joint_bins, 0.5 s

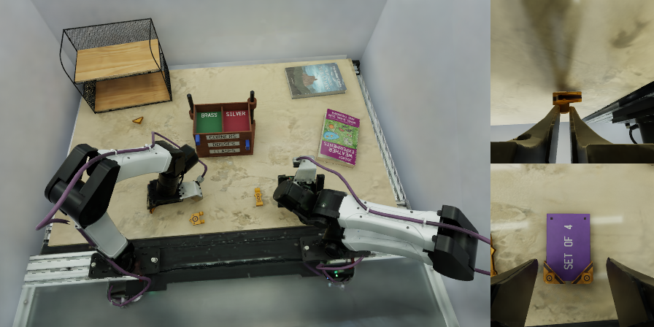R joints 59 45 18 -34 43 50, 166 -214 57, 75 -5 -66, -6 -100 2, 79. L joints -37 100 52 -59 -11 40, 172 240 29, -13 33 -94, -98 -20 6, 11. Camera -166 -35 902, 47 -3 -88, -8 -100 -1

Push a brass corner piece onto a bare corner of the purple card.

128 128 128 128 128 128 227 128 127 128 128 128 128 0
